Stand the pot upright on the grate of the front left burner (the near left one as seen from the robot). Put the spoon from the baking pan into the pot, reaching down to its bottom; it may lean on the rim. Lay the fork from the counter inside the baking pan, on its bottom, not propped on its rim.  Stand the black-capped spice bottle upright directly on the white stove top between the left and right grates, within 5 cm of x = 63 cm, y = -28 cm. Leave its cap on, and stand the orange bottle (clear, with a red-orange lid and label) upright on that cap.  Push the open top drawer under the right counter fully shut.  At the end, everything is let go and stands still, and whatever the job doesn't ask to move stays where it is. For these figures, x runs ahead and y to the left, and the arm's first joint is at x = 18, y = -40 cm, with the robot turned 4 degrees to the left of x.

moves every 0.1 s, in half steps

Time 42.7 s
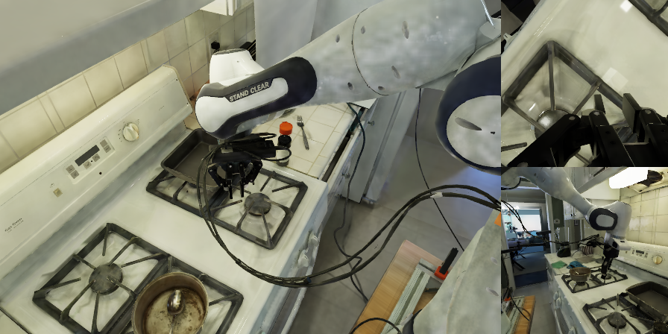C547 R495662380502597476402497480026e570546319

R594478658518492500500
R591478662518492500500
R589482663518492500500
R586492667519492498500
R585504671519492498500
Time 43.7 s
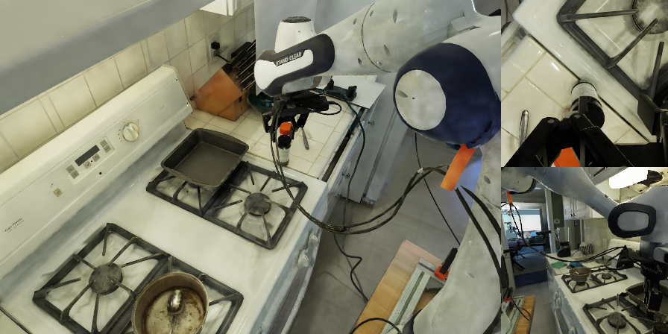C547 R526664433498600497404498474055e571552334

R528526583507494495519
R511512555505496497510
R503502535
R499496522
R500494518
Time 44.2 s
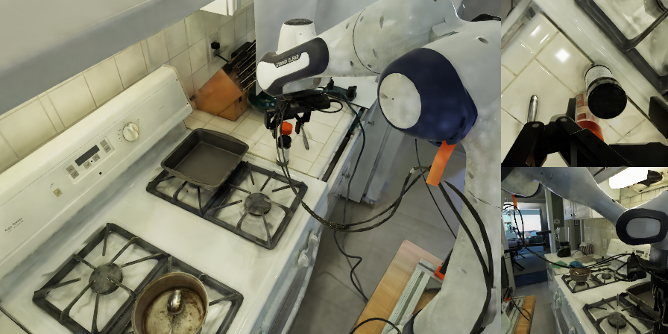C547 R529667442500600499404499472074e569556339

R501496515
R501496513
R504498511
R505500507
R504500503
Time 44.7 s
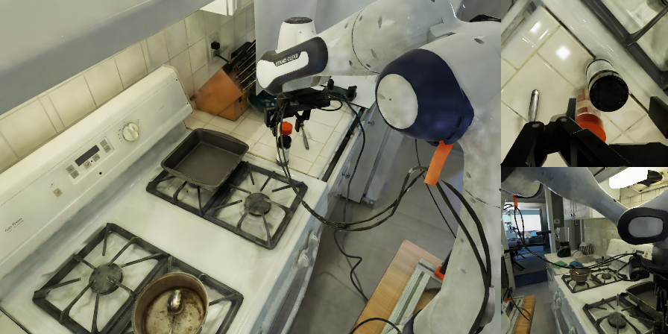C547 R529667444500600500404500472074e569556339

hold
hold
R501498496
R501498494
R501498496
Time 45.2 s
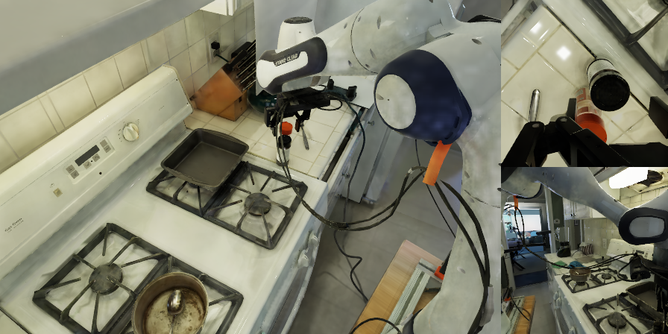C547 R529667444500600500404500472074e569557340

hold
hold
hold
R498514498
R498530498
R498546498
